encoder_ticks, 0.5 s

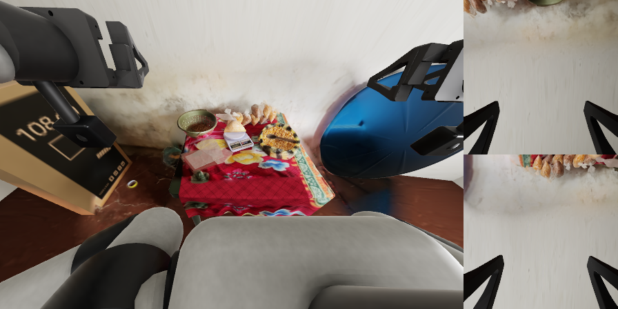R joints 44 80 134 -130 10 -65 -71, 322 -250 500, 92 2 -39, -1 100 1, 89. L joints 41 80 134 -130 9 -64 -73, 319 251 522, 95 1 -33, -1 100 1, 89. Torso joints 549. Base. Camera 62 60 574, 70 -1 -72, -1 -100 1
2553,2961,3577,569,2156,1312,1241,89,2509,2960,3578,565,2155,1321,1222,89,549,0,0,2048

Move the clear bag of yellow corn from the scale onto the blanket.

2553,2961,3577,569,2156,1312,1241,89,2509,2960,3578,565,2155,1321,1222,89,549,25,1,2046
